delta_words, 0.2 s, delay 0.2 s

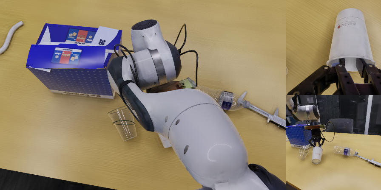R 69 923 259, 19 86 -47, -92 0 -38, 27. Camera 989, 0 94 34, 100 0 0

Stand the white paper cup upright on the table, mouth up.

R right 16 up 36 near 53 cw 2 close 1
